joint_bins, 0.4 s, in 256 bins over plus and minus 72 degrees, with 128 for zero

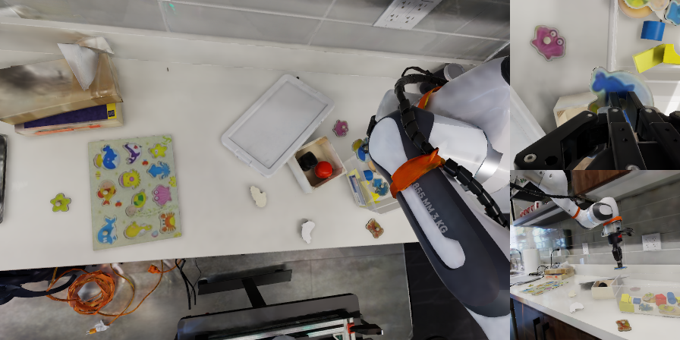R joints -1 15 -19 -107 -2 124 -124, 598 -203 167, 2 -11 -99, -96 -28 1, 11. Camera 454 200 700, 16 -17 -97, -4 -99 17

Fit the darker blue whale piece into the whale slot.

138 123 138 118 123 135 139 1
